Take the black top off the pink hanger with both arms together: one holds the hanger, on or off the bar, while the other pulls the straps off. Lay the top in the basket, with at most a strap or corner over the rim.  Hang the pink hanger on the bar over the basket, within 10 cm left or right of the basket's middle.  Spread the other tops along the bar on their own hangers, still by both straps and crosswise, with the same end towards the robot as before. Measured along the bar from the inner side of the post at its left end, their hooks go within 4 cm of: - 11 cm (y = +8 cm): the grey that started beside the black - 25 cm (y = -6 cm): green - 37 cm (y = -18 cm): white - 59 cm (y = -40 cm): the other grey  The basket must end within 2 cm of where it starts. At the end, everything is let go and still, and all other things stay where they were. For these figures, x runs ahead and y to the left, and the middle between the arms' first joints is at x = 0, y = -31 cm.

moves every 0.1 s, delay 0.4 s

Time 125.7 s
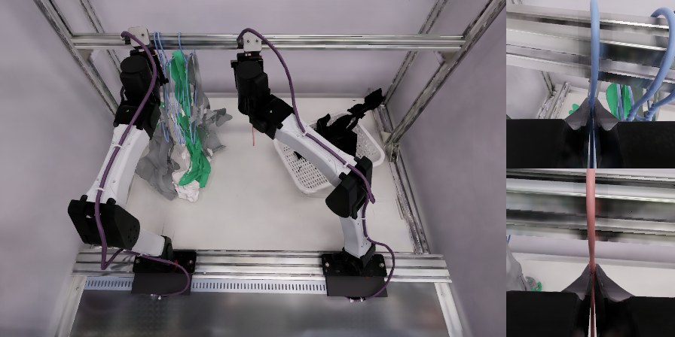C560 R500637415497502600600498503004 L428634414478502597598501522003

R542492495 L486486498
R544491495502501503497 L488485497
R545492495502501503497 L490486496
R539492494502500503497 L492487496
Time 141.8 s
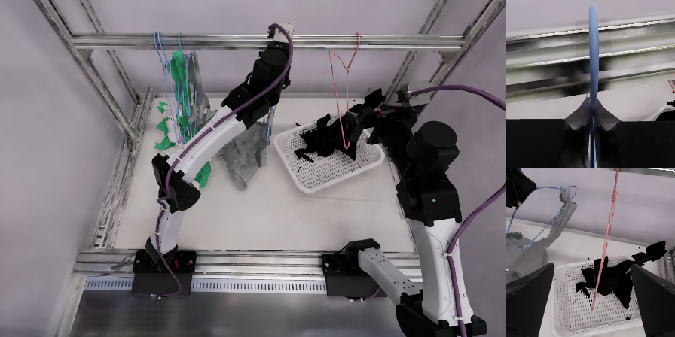C560 R569627363478501598598501522088 L522634415520508598598500480003

L516500496
L514500496
L512499496
L511499496
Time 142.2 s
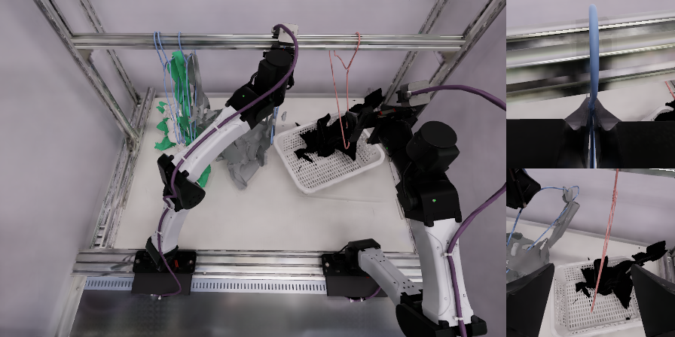C560 R569627363478501598598501522088 L524635415520508598598500480003

L511499496501503501498
L511499496501503501498
L510499496
L508499496
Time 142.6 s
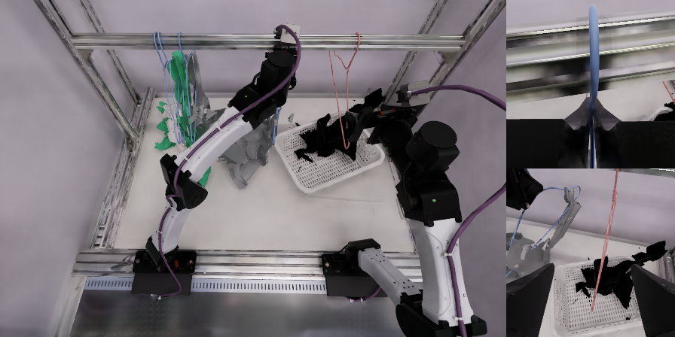C560 R569627363478501598598501522088 L525635415519507598598500480003

L506500497
L505500497
L504500498
L503500498
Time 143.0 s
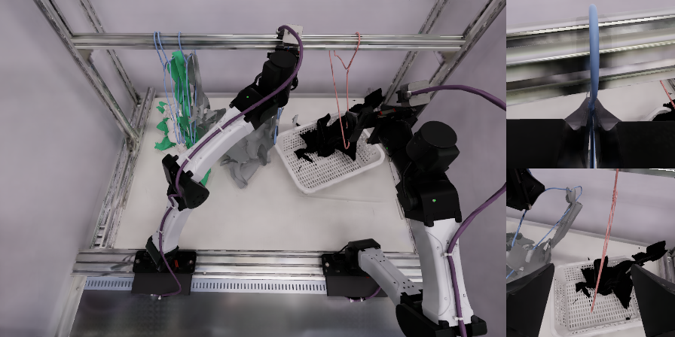C560 R569627363478501598598501522088 L527635415520507598598501480003

L503501498
L502502499
L502502499
L502502499
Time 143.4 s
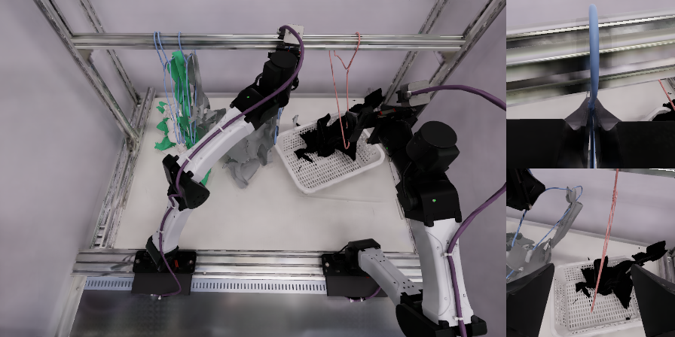C560 R569627363478501598598501522088 L527635414520506598598501479003

L502502499
L501502499
L501502499
L502502499
L501502499
L501502499
L501502499
L500502499
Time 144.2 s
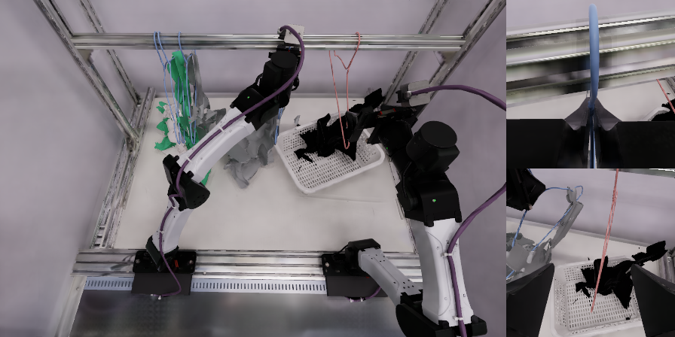C560 R569627363478501598598501522088 L527634414521506598598501479003

L500502499
L500502499
L499502499
hold
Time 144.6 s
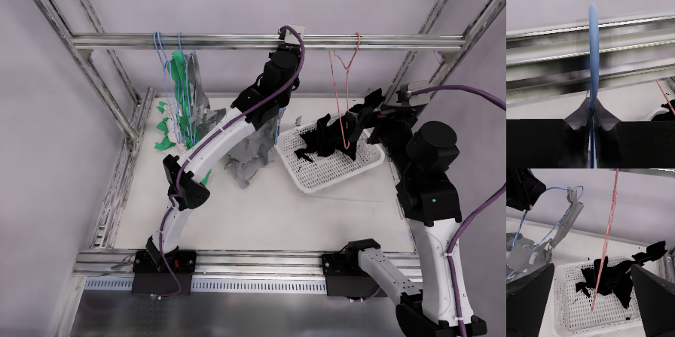C560 R569627363478501598598501522088 L528634414521506598598501479003

L499502499499500500526
L499501499499500501526
L498501499499500501522
L491495503
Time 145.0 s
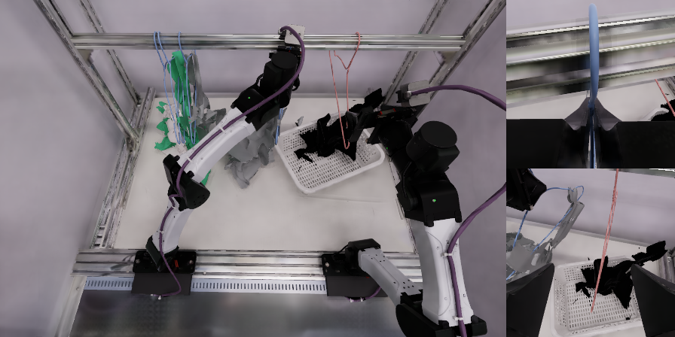C560 R569627363478501598598501522088 L528635414521506598598501479003

L487493507501496498500
L488492506502496498500
L490492505502496498500
L491492504502497498500
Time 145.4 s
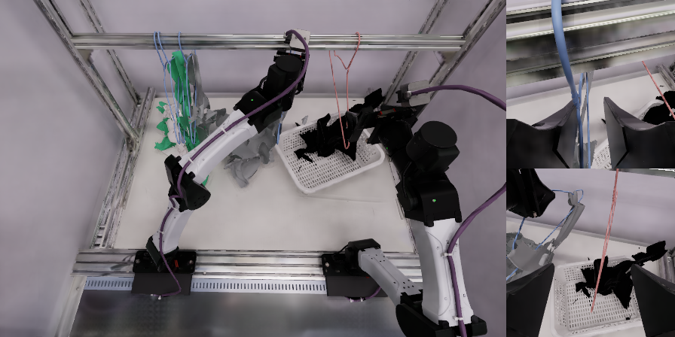C560 R569627363478501598598501522088 L531637412525508596597502475028

L492492504502497498500
L490487489503497498500
L490482474504498498500
L490478460504499498500
L492470453506500496500
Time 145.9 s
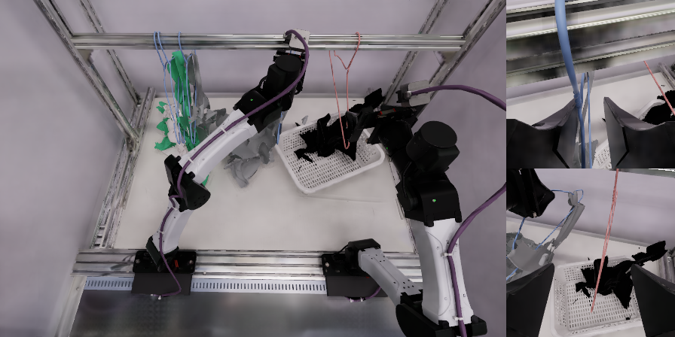C560 R569627363478501598598501522088 L530637413524508597597503475028

L492472453507501496500
L489482459505500498500
L477493476503497500500
L468498489502495501500
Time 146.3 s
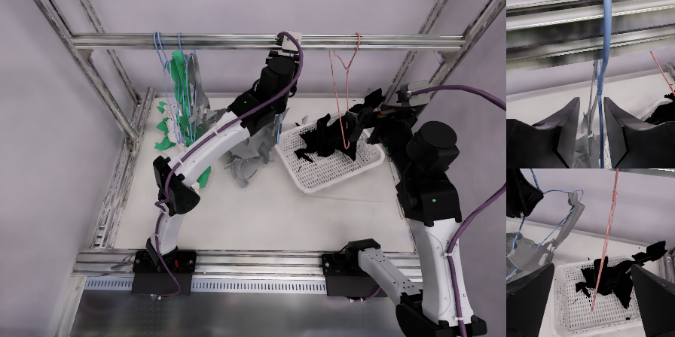C560 R569627363478501598598501522088 L525634407521507598598502479028

L463504495501494502500
L475506498500496503500
L471505502500495502506
L469505503500496502506
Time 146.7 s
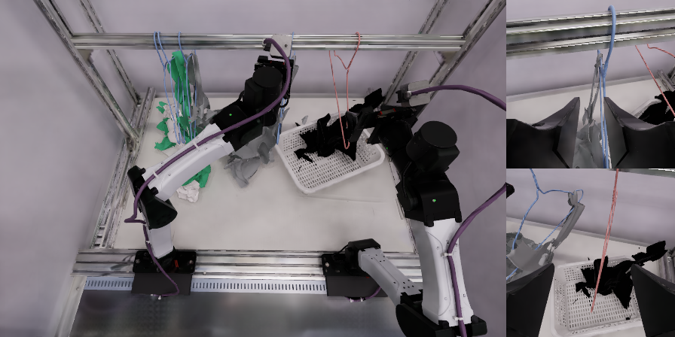C560 R569627363478501598598501522088 L518626395520501598598499480028

L462510503499495504505
L470508503499497503500
L471504502500497502500
L472507501499498503500
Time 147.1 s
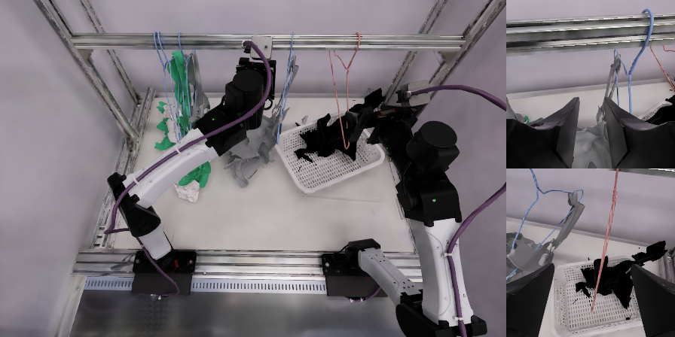C560 R569627363478501598598501522088 L507625393515500599599498485031

L467512503498497504500
L476511503498498504500
L475510503498499504505
L475511502498499504505
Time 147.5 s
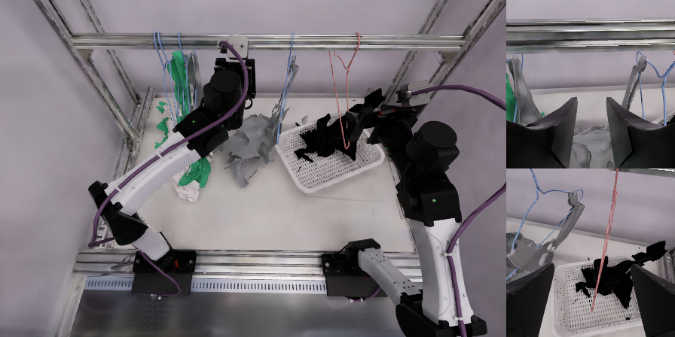C560 R569627363478501598598501522088 L494624393508499600600498492034

L469515504497499505500
L477514504497499505500
L477512504497500505500
L477514504496500505500
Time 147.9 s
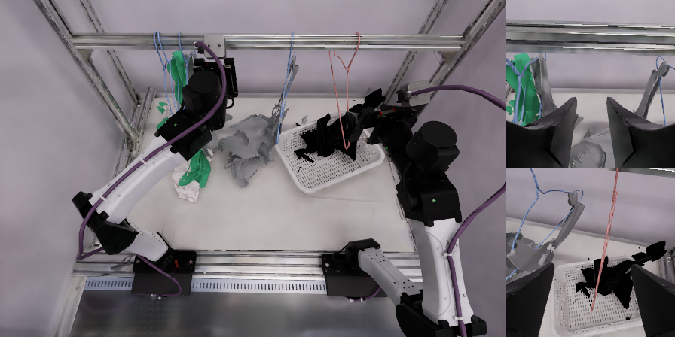C560 R569627363478501598598501522088 L481623393502498600600497498036

L470518506495499506500
L478518505494500506500
L478517505495501505506
L477518505494501505506
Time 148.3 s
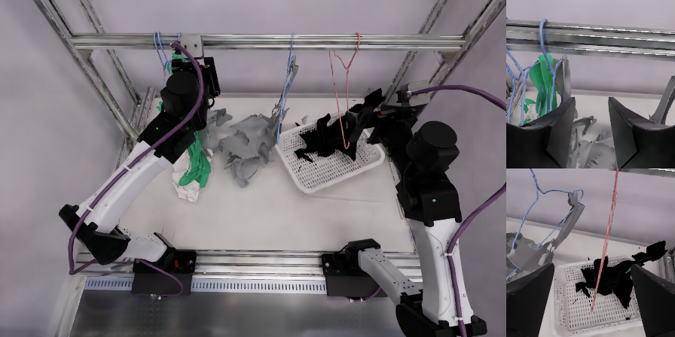C560 R569627363478501598598501522088 L469621392496496600600496504038

L472520507494500505500
L479519507494501505500
L486518510494503505500
L492519514494504505500
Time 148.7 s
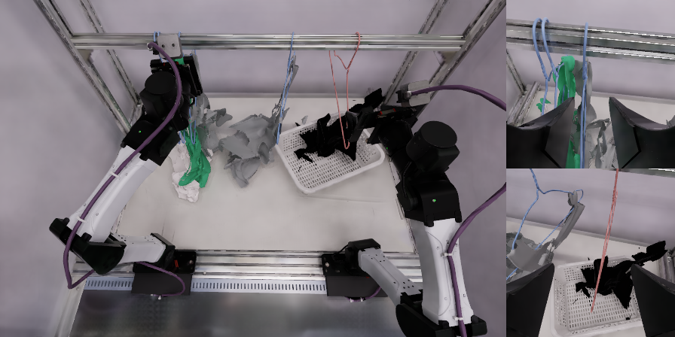C560 R569627363478501598598501522088 L457621392491496599599496509042

L493521516493504505500
L495521516493504504500
L499521515493505504500
L501520514493505504500
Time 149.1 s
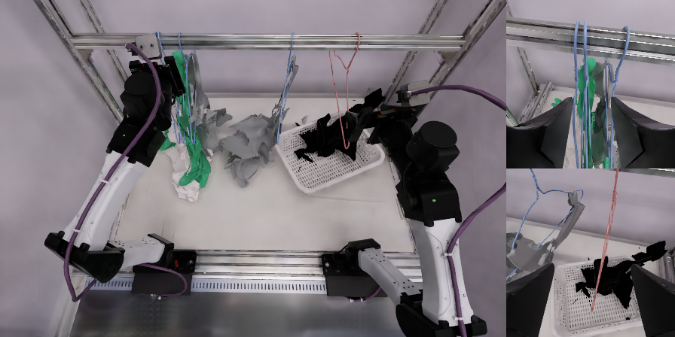C560 R569627363478501598598501522088 L446620391486495599599496514044

L502520514494505503500
L503519514494505503500
L502519514494504503500
L502519514494504503500
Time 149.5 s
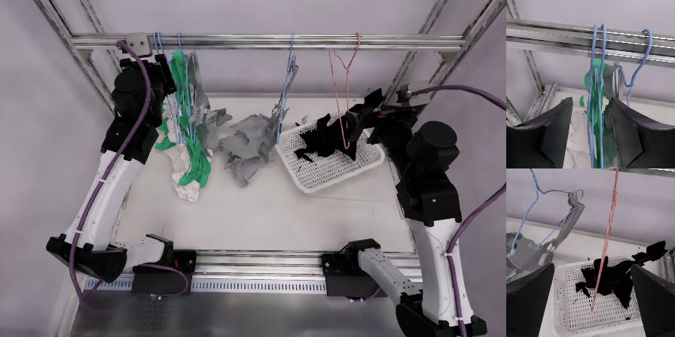C560 R569627363478501598598501522088 L440621393485496599599497515044

L504519513494504503500
L506519513494504503500
L509519512494504503500
L509519512494504503500
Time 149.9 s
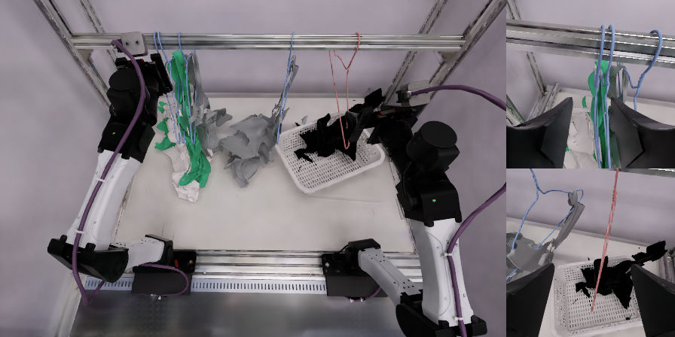C560 R569627363478501598598501522088 L438621394486496599599497514044

L508519512494503503500
L508519512494503503500
L507518511494503503500
L506516509495502502500
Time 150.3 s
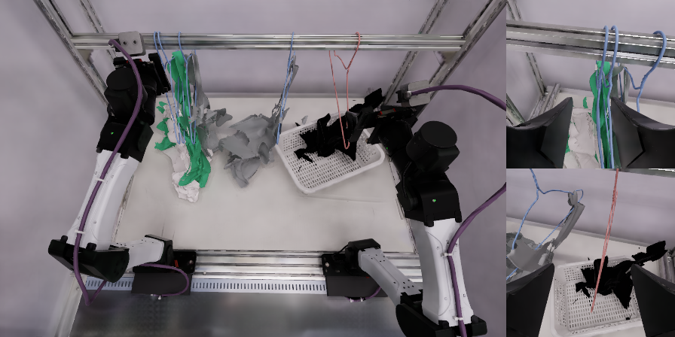C560 R569627363478501598598501522088 L437621394486496599599497514044

L504511505496501501500
L501503501
L500498499
L500496499
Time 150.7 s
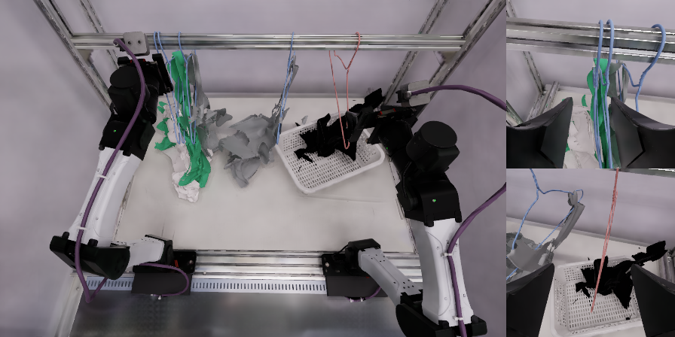C560 R569627363478501598598501522088 L439624396488499599599499512044

L500495499
L500495499
L500495499
L500495499
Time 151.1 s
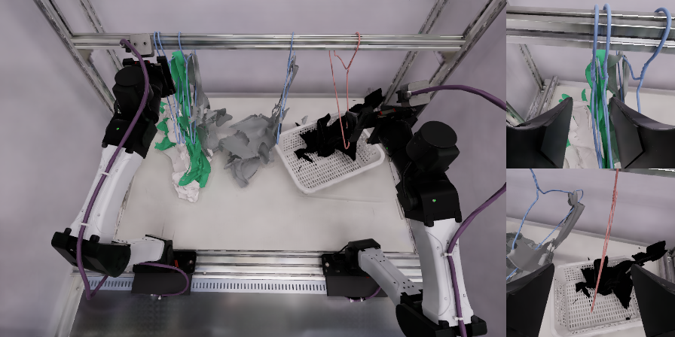C560 R569627363478501598598501522088 L439627397489503599599501511044

L499495499
L499495499
L499495499
L500495499
L500496499
L500497499
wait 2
L499505507501501500490
L498510514501501500490
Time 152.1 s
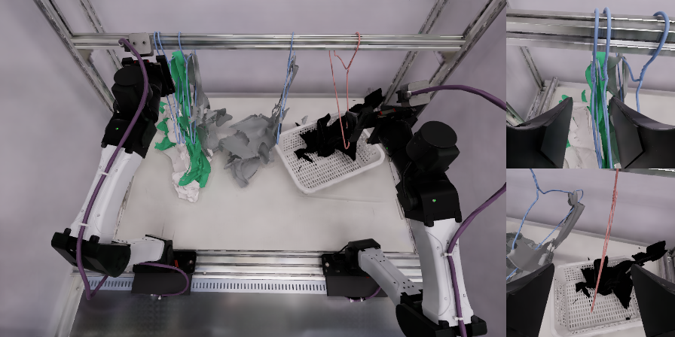C560 R569627363478501598598501522088 L439626397489502599599501511044

L497515520501502500480
L497522525500502500487
L498525526498502501489
L501523525
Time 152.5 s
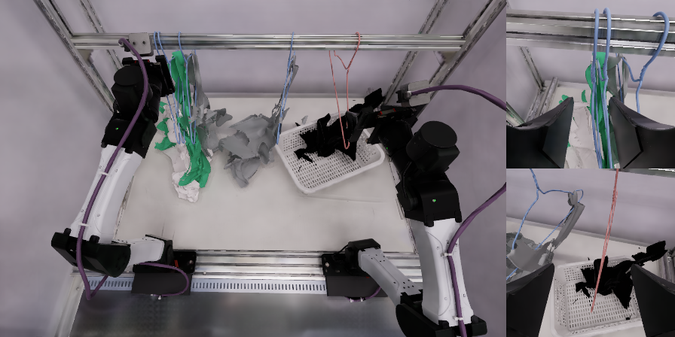C560 R569627363478501598598501522088 L439626397489501599599500511038

L501517523
L500513522
L499510516
L499507514
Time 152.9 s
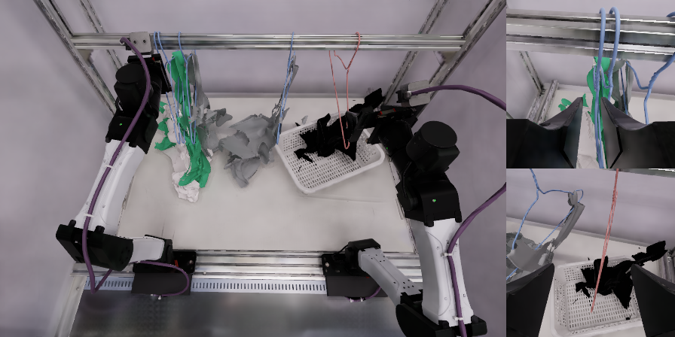C560 R569627363478501598598501522088 L438629403489501599599500511021

L499504512
L498502513
L498502511
L498501510
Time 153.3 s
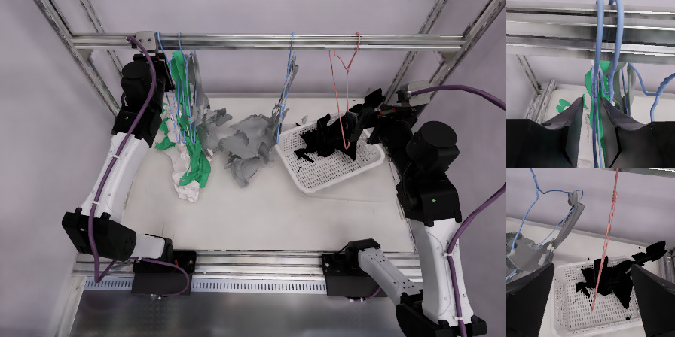C560 R569627363478501598598501522088 L438633409490503599599501510021

L499498510503501499500
L499497511503501499500
L499497511503501499500
L500497509
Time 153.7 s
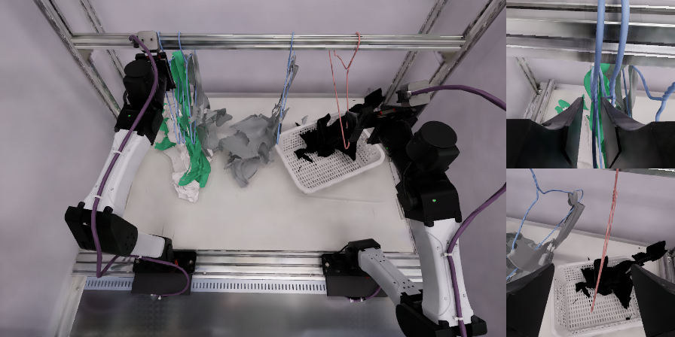C560 R569627363478501598598501522088 L437635411490504599599501510021

L500497506
L500498504
L500498504
L499498503
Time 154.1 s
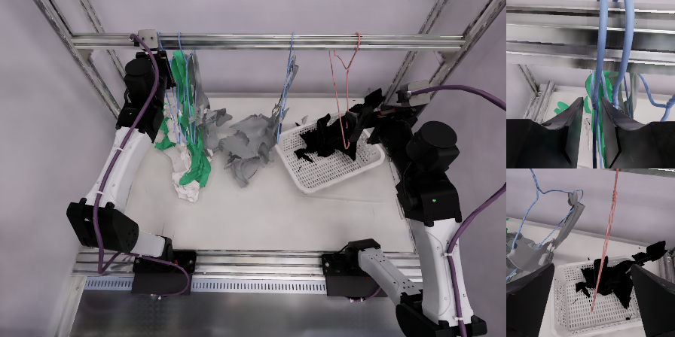C560 R569627363478501598598501522088 L437635413490503599599501510021

L499499503
L499499502
hold
hold
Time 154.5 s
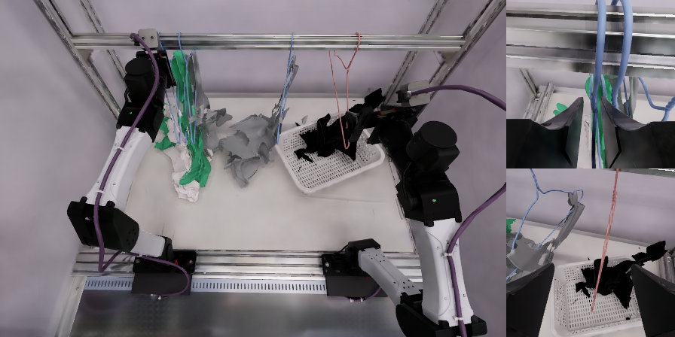C560 R569627363478501598598501522088 L437635414490502600600501510021

hold
hold
hold
hold
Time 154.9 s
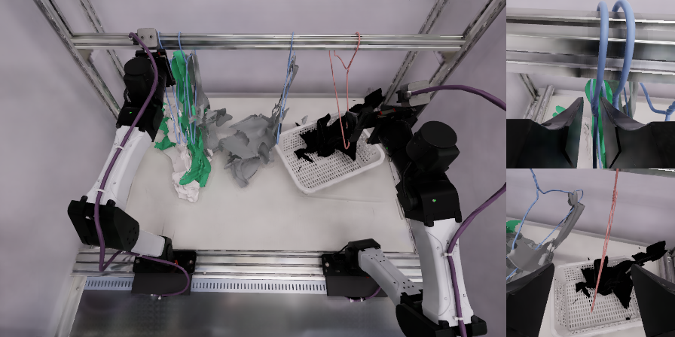C560 R569627363478501598598501522088 L437634415491501600600500509021

hold
hold
hold
hold
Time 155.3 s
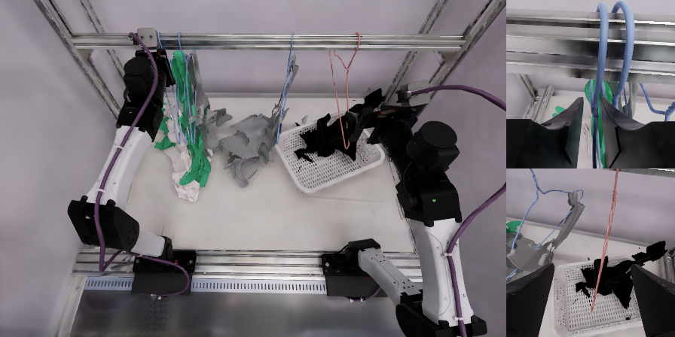C560 R569627363478501598598501522088 L437634415491501600600500509021

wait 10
L502501500499500501480
L504502500499500501480
L504501500499500501488
L504501500
L503501500
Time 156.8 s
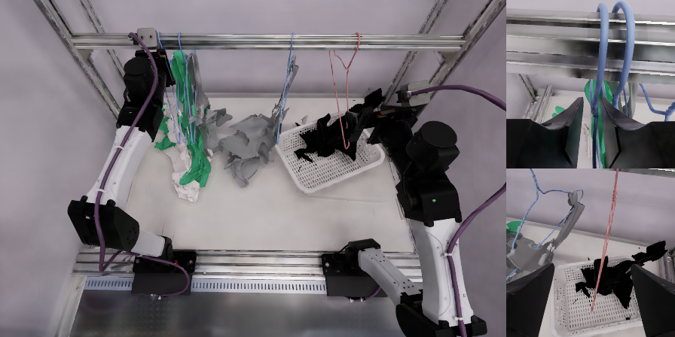C560 R569627363478501598598501522088 L437634415491501600600500509017

L502501500
L502501500
hold
L493498500
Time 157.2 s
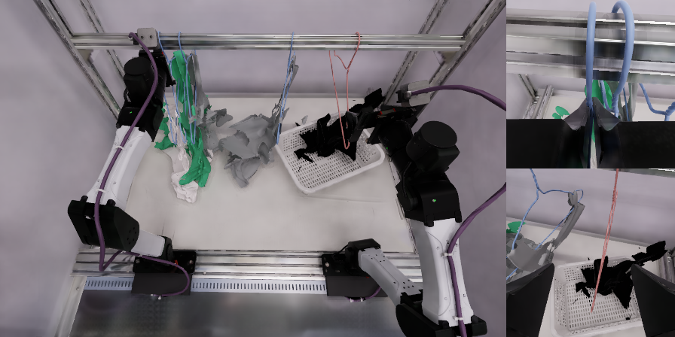C560 R569627363478501598598501522088 L437634415491501600600500509004

L486495500
L480491500
L476488500
L475485499
L478481499502502500497
L482477497503503500497
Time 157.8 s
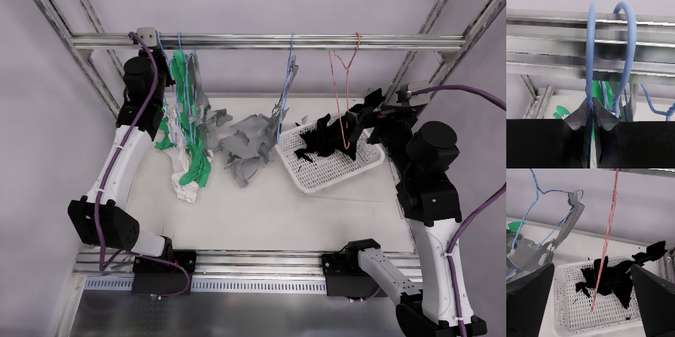C560 R569627363478501598598501522088 L436634415490502600600500510004

L484474496504504500497
L488471494505504500497
L491468491506504500497
L497470492507504500497
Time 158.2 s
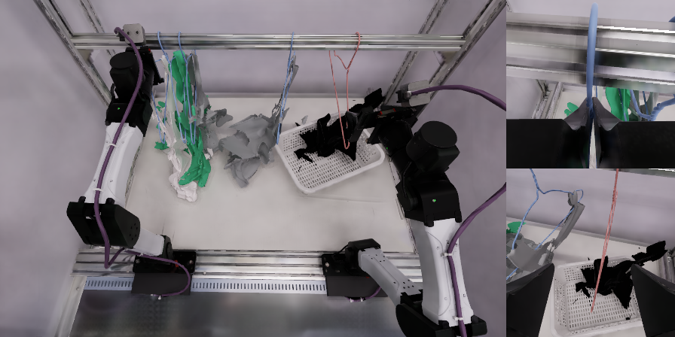C560 R569627363478501598598501522088 L428634415487506599599501513004

L500473494507504500497
L502476495507504500497
L502476495507503500497
L501475495508503500497
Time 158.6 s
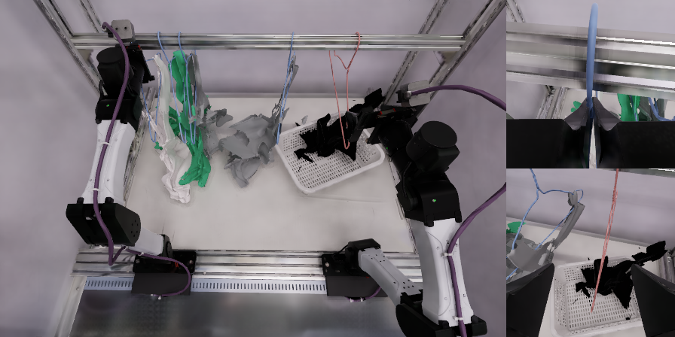C560 R569627363478501598598501522088 L423632414487508599599501512004

L500474496508502500497
L500475496508502500497
L501478496507502500497
L501483497506501500497
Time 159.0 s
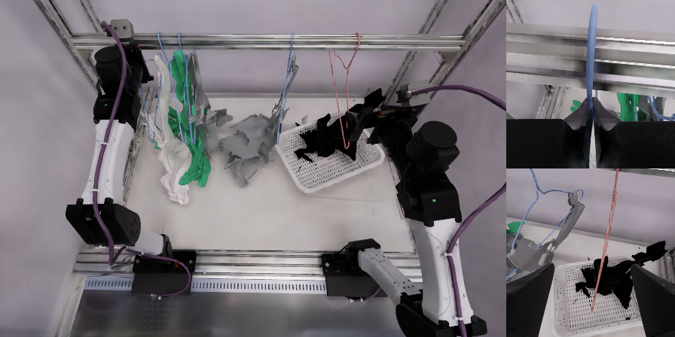C560 R569627363478501598598501522088 L423632414489509599599501511004

L501488497504501500497
L500491496503500500497
L500493496
L499494496
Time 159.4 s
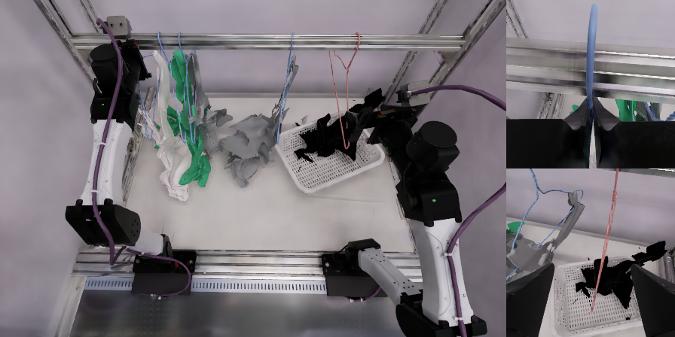C560 R569627363478501598598501522088 L423628414491505599600500509004

L499497498
hold
L499503501
L499504501
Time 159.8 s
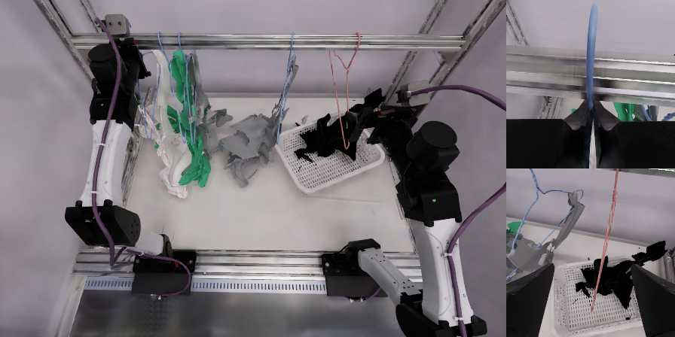C560 R569627363478501598598501522088 L423626413491502600600500509004

L500504501
L500504501
L500503501
L500503501
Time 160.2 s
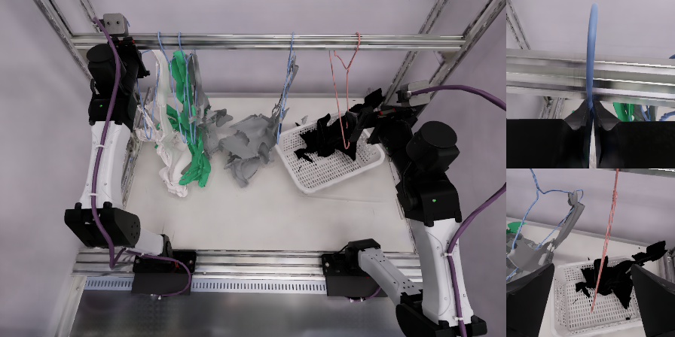C560 R569627363478501598598501522088 L423624413491501600600500509004

L500503501
L500503501
L500503501
L500503501
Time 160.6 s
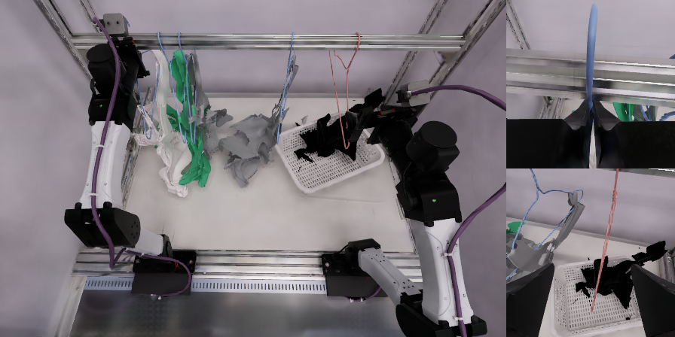C560 R569627363478501598598501522088 L423624413491501600600500509004

L500503501
L500503501
L500503501
L500503501
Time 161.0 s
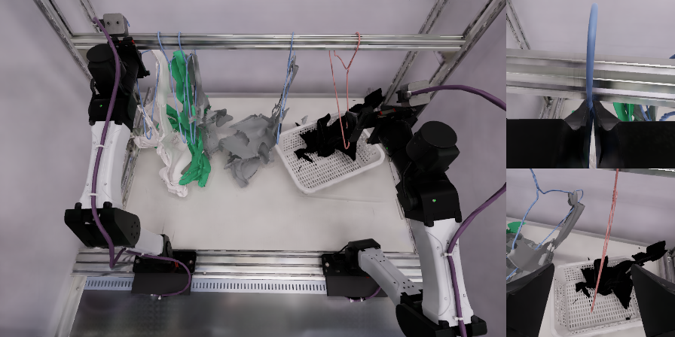C560 R569627363478501598598501522088 L423624413491501600600500509004

L500503501
L500503501
L500497491
L500490481
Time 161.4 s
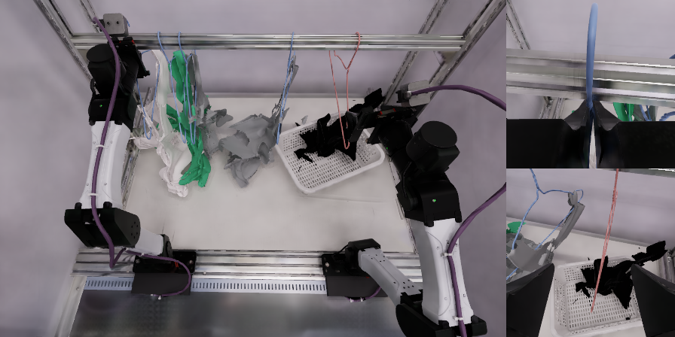C560 R569627363478501598598501522088 L423624413491501600600500509004

L500488467
L501484454
L501481445502501500497
L502487443
L501502461
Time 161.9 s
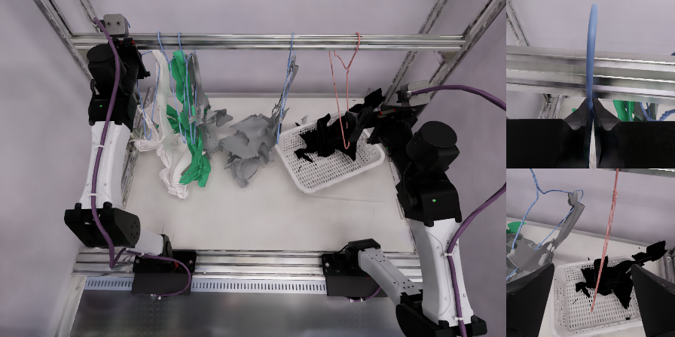C560 R569627363478501598598501522088 L423625412491503600600500509004

L502513468495501500497
L501517471493502500497
L501520476492502500497
L501510468494501500497
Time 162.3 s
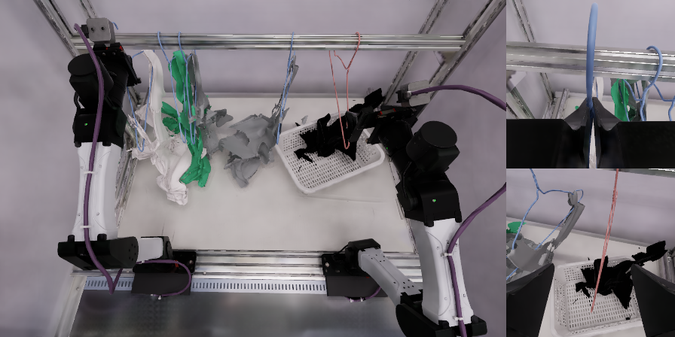C560 R569627363478501598598501522088 L423615395491496600600500509004

L501502463496501500497
L501502466496501500497
L500498462496500500497
L500493460497500500497
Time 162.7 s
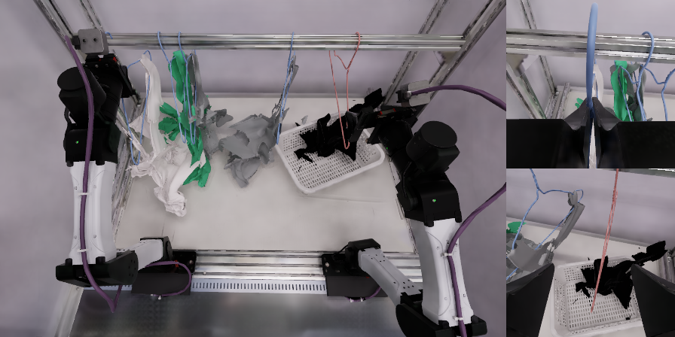C560 R569627363478501598598501522088 L423615386491498600600500509004

L501491463
L501488461
L502487461
L502491468496501500497
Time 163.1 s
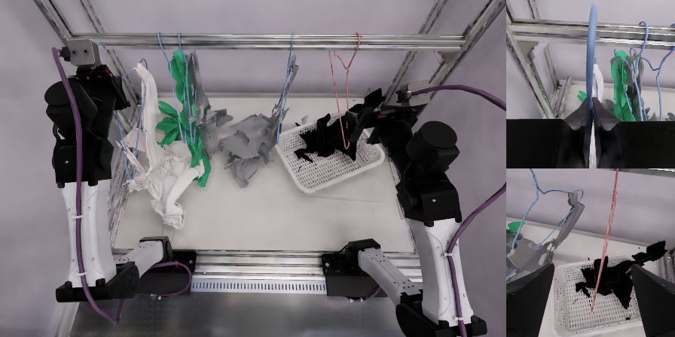C560 R569627363478501598598501522088 L423613375491499600600500509004

L505487469497502500497
L507483470497503500497
L509475468499503500497
L510471469499504500497
